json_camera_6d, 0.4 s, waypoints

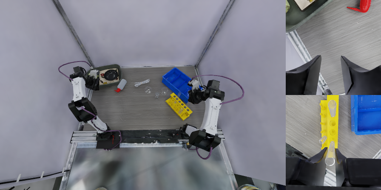R 348 32 825, -33 -4 94, 82 -50 27, 15. L -396 -62 946, 21 2 98, 93 32 -20, 40. Camera 966, -3 -50 -87
{"right": {"position": [0.348, 0.032, 0.825], "rotation": [-0.459, -0.865, -0.202, 0.824, -0.499, 0.266], "gripper": 0.015}, "left": {"position": [-0.396, -0.062, 0.946], "rotation": [0.318, -0.947, -0.043, 0.925, 0.320, -0.203], "gripper": 0.040}}

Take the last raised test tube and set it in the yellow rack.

{"right": {"position": [0.348, 0.034, 0.840], "rotation": [-0.461, -0.862, -0.211, 0.824, -0.504, 0.258], "gripper": 0.000}, "left": {"position": [-0.396, -0.062, 0.946], "rotation": [0.318, -0.947, -0.043, 0.925, 0.320, -0.203], "gripper": 0.040}}
